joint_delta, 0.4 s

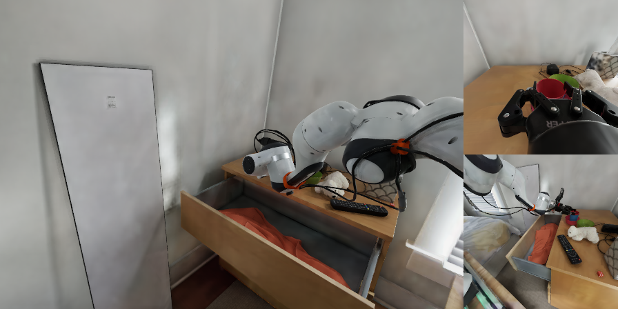R joints 16 72 -34 -67 -56 123 -55, 760 -281 96, 12 -97 -23, -99 -13 0, 72. Camera 172 595 507, 71 -60 -36, -62 -78 7

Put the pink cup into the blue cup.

R500500501497498507502514
